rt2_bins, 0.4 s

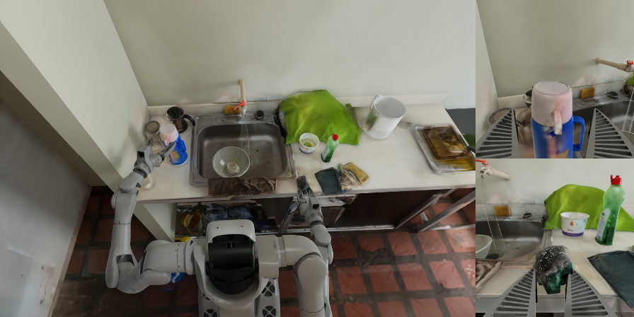R 433 -393 54, 94 -1 -34, 0 -100 1, 48. L 646 339 274, 93 -27 -26, -28 -96 0, 118. Camera -199 -24 1342, 56 -1 -83, -5 -100 -2

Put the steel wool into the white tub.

0 130 128 130 128 128 128 162 128 128 128 128 128 128 0
